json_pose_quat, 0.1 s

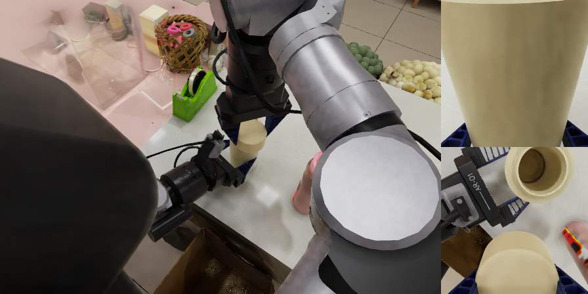R 402 24 241, 2 5 -100, 86 -50 0, 61. L 462 78 66, 98 -12 -18, -12 -99 0, 72. Camera 110 -165 716, 41 38 -83, 68 -74 0
{"right": {"position": [0.402, 0.024, 0.241], "rotation": [0.014, -0.866, -0.499, -0.022], "gripper": 0.061}, "left": {"position": [0.462, 0.078, 0.066], "rotation": [0.039, 0.765, -0.044, 0.641], "gripper": 0.072}}

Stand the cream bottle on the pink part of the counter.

{"right": {"gripper": 0.021}, "left": {"position": [0.460, 0.077, 0.071], "gripper": 0.033}}
